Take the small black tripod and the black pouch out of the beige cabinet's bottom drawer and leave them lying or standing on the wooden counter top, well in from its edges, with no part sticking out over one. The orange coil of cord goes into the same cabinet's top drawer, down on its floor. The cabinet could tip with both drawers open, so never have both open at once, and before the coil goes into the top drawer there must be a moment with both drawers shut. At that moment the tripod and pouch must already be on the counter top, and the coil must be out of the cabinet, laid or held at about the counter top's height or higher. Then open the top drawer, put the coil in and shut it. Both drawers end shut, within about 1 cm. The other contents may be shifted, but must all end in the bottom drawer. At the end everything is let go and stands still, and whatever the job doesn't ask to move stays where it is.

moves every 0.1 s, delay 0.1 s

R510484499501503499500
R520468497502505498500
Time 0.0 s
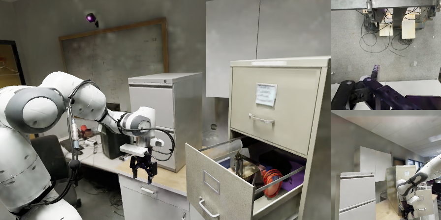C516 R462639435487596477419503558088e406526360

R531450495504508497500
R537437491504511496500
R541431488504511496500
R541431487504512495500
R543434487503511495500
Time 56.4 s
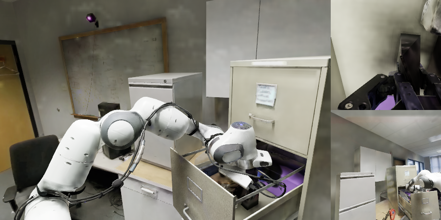C516 R583649420523596513452500588024e457551386

R498503499
R498493499
R498482499
R499467496499500500490
R499452492498500499490
R495431488498499497490
R491415484497498495490
R489428486497499496490
R480427492498498498490
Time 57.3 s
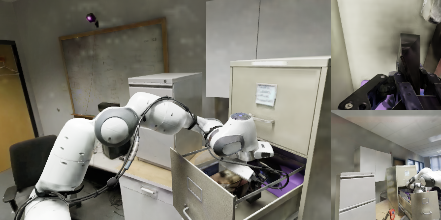C516 R584631417528595514450502587024e452546383

R472429498498497499490
R466426508497495500490
R462421515497494500490
R460421521498494501490
R461422525498494501490
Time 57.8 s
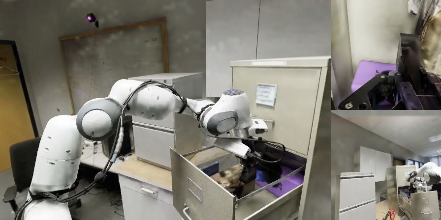C516 R576611423528595517443502582024e444539379

R462425528498493502490
R464428531497493502490
R465434533497492502490
R466440533496492501490
R477456520496495500490
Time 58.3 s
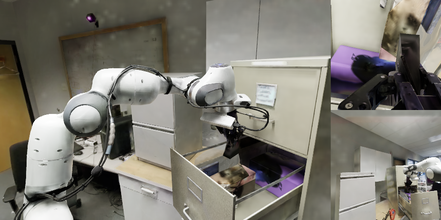C516 R563589438522595522433499574024e437535377

R487470507496498500490
R495480495496501499490
R498485490496502499490
R499486490496503499490
R499486490496503499490
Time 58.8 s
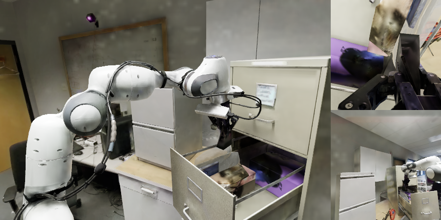C516 R560585441522595521430500572024e436535378

R498486492497503500490
R498489495
R498493497
R499498500
hold
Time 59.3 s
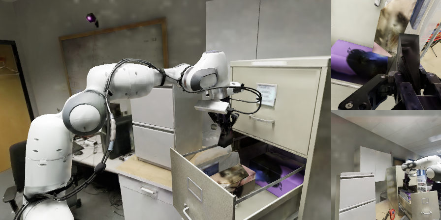C516 R559581439523596519432502573024e436535378

R500502501
R500502501
R501502500
R501502500
R501502500
R501502500
R501502500
R501502501
hold
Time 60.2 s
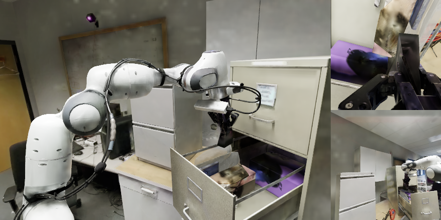C516 R559582439522596518432502574023e436535378

hold
hold
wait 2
R493495513500496500490
R485490525500493500490
R480486534500491500490
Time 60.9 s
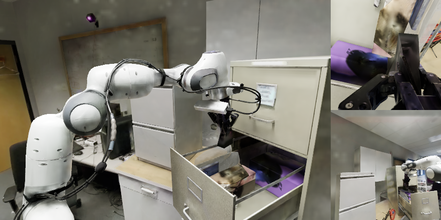C516 R558582441522596519431502573023e436535379

R475489540500489500490
R474494541500488500490
R474500540500488501490
R480501529500490501490
R482509528500490501490
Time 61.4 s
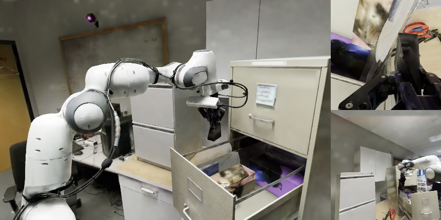C516 R549580457520596522423501564023e435535381

R483516528499490501490
R481523532500489501490
R484521527500491500490
R484525528501491500490
R484527528501490499490
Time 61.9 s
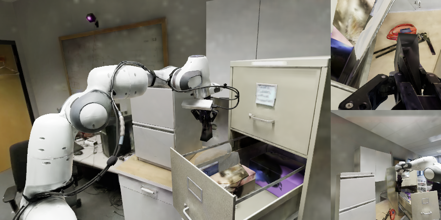C516 R542587468516596522416501555023e434536384

R483531529501489499490
R486526524501491499490
R486528524502491500490
R486530525502491500490
R484533528502491500490
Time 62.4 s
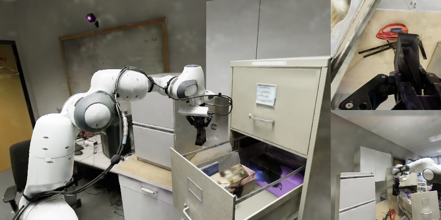C516 R538597476514596522412502547023e434537387

R486528524502492500490
R486529525502492500490
R486530526503491500490
R485534528503491500490
R487528523503492500490
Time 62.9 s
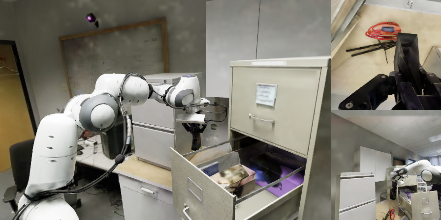C516 R533609485512597523408503538022e435539390

R487530524503492500490
R486531525503492500490
R485534528503491501490
R487529524503493501490
R488530524503493501490
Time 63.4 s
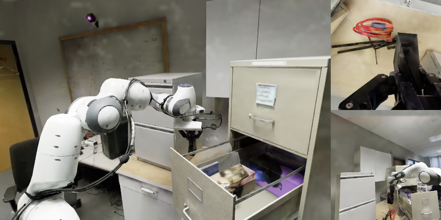C516 R528621494511597523405503530022e436542395

R488532525503492501490
R487535527503491501490
R489529523503493501490
R489531524503493500490
R489532525504493500490
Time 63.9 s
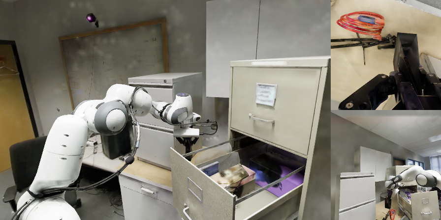C516 R524633501509597523402504522022e439546400

R488535527504492500490
R490529523503494501490
R491531523503494501490
R492532524503493501490
R492535528504492501490
